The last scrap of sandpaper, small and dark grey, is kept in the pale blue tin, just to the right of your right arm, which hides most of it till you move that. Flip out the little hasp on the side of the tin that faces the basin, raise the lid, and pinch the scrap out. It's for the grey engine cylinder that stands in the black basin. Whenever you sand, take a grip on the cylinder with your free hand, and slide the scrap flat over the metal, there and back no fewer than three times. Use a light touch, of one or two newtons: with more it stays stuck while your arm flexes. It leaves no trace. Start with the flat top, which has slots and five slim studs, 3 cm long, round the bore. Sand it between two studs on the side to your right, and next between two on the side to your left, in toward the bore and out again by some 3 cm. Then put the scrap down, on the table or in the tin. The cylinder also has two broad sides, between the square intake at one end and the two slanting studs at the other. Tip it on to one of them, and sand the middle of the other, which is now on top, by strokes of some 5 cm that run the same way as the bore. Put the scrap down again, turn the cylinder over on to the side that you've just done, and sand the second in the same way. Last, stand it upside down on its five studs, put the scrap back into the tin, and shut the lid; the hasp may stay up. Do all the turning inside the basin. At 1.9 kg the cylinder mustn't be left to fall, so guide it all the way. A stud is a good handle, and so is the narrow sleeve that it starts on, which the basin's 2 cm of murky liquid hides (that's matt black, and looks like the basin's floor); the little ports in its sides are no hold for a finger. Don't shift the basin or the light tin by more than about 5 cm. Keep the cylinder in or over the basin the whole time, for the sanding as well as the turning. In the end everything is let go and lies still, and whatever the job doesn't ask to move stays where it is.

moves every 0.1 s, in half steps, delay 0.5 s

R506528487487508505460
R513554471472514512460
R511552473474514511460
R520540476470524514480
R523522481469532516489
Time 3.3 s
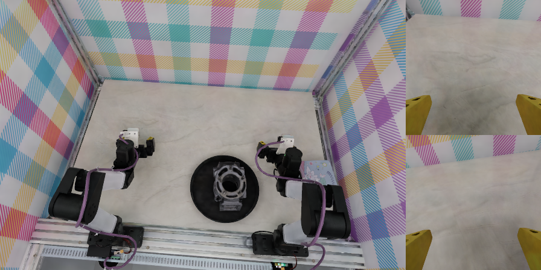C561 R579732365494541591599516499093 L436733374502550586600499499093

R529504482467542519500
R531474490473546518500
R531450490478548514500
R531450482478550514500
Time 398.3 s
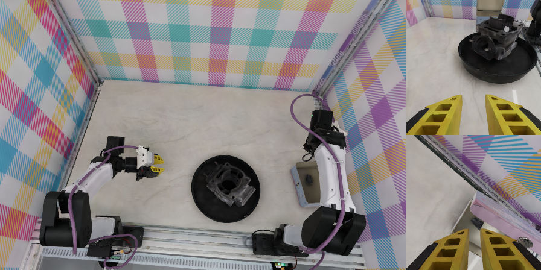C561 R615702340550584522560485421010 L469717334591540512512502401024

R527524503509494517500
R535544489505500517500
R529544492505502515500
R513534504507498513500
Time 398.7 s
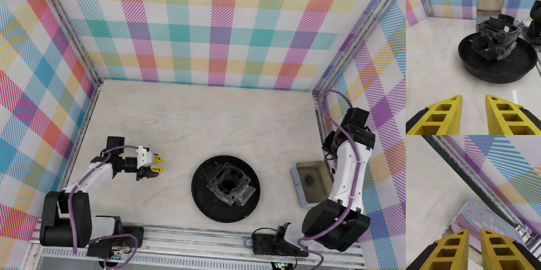C561 R625699339536590525568493427010 L469717334591540512512502401024

R503516518512496510500
R490504520515500505500
R479502516517504505500
R458506516517506503500
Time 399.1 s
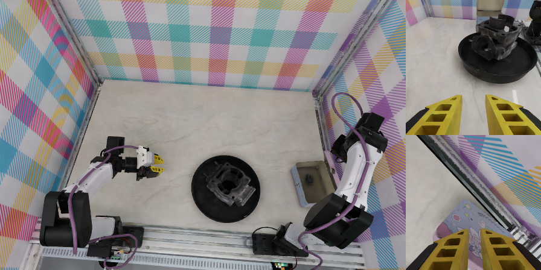C561 R631703336531592522568495427010 L469717334591540512512502401024

R444500517518504500500
R438494518522504498500
R444494517524506497500
R450502516522506498500
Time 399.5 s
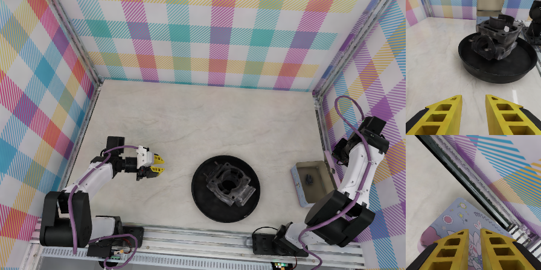C561 R632707334529594520568495426010 L469717334591540512512502401024

R452510515520506498500
R454516517520506498500
R459518518522506498500
R465520519522506498500
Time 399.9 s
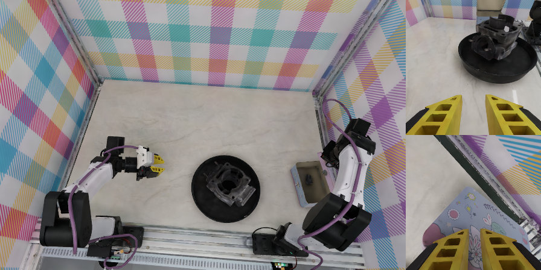C561 R623711334527594520568496427010 L469717334591540512512502401024

R467522521524506497500
R471528520522504500500
R475530517520504500500
R485516519518504500500
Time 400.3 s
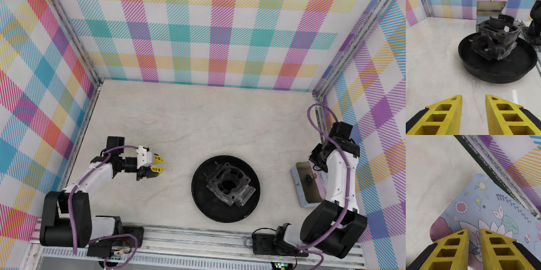C561 R615716334527594521569496428010 L469717334591540512512502401024

R489510518518504500500
R491508518518504500500
R491508514516502501500
R491508516516502501500
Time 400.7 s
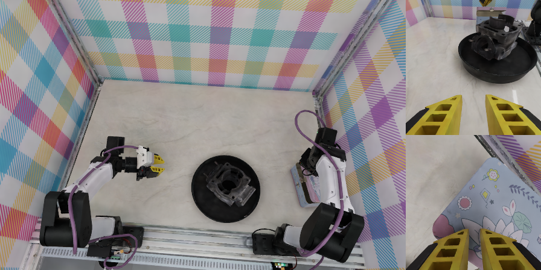C561 R609724334527594522569496428010 L469717334591540512512502401024

R493504518516502501500
R496502519516504501500
R495502515515504501500
R494504511513504502500
